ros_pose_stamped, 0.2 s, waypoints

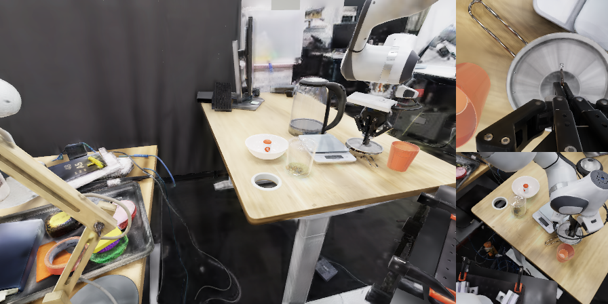R 418 -322 53, 2 2 -100, 98 -20 1, 4. Camera 216 540 411, 65 -59 -48, -67 -74 -1
pose: {position: {x: 0.4179, y: -0.3224, z: 0.0531}, orientation: {x: -0.775, y: -0.632, z: -0.014, w: 0.003}}
gripper: {position: 0.0040}

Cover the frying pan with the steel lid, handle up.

pose: {position: {x: 0.4209, y: -0.3324, z: 0.0443}, orientation: {x: -0.772, y: -0.635, z: 0.000, w: 0.001}}
gripper: {position: 0.0001}
